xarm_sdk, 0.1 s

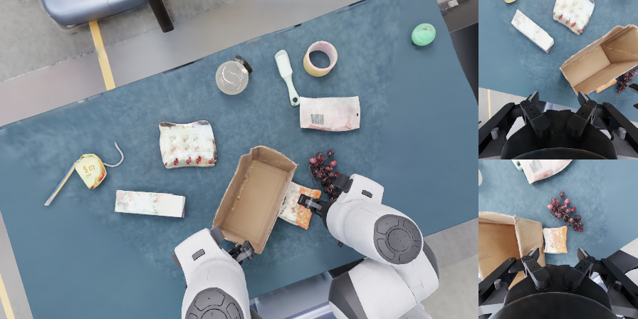R 362 -127 151, 8 6 -100, -66 -74 -9, 85. L 336 132 240, -1 3 -100, 26 -96 -4, 85. Camera 483 48 952, 7 -3 -100, -30 -95 0
right.set_servo_cartesian([362.4, -127.2, 151.2, -174.6, -1.0, -41.9])
right.set_gripper_position(849)
left.set_servo_cartesian([336.0, 132.2, 240.4, -177.9, 0.1, 15.2])
left.set_gripper_position(850)

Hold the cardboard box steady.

right.set_servo_cartesian([362.8, -120.5, 109.3, -175.0, 0.0, -40.0])
left.set_servo_cartesian([342.7, 115.6, 223.2, -178.3, 0.4, 30.6])
